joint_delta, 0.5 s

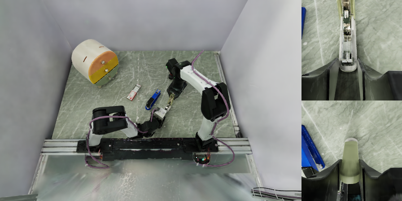R joints 25 104 82 -67 4 61, 283 -155 93, 6 -6 -100, -60 -80 2, 28. L joints -79 115 36 58 -40 -12, 187 -88 21, 77 -57 -28, -60 -80 -2, 29. Camera -185 -7 936, 46 -1 -89, -1 -100 1

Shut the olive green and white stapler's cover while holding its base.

R619438387542488622496 L500499500499504501493
